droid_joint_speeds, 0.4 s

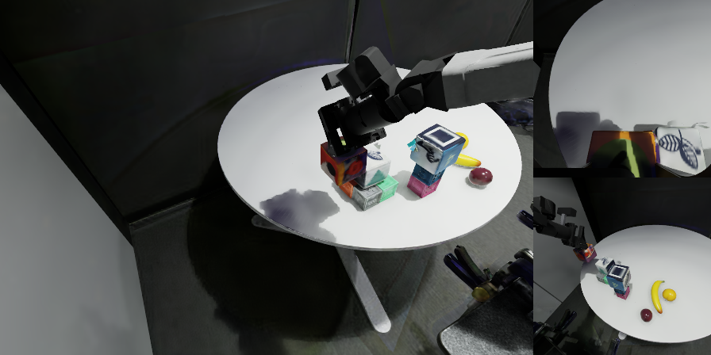R joints 25 135 110 -23 19 18, 543 209 220, 70 -2 -71, -1 -100 2, 63. Camera 150 541 654, 66 -23 -72, -42 -90 -9

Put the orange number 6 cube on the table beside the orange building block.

[0.09, 0.19, -0.06, 0.23, 0.08, 0.07, 0.22]
